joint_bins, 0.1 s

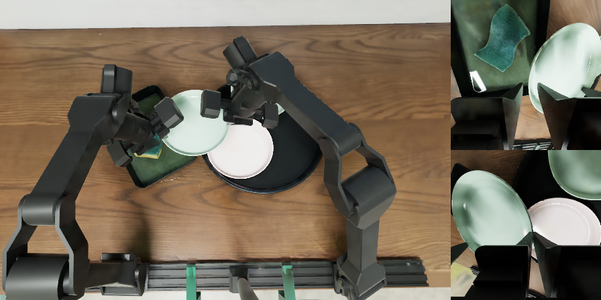R joints 31 124 106 -61 -17 33, 371 27 107, 0 34 -94, -1 -94 -34, 1. L joints -1 92 67 -53 17 -35, 321 196 119, 19 -29 -94, 51 -79 35, 23. Camera 63 34 781, 33 1 -95, 0 -100 0

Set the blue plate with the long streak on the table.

128 128 128 128 128 128 0 128 128 127 129 128 128 72
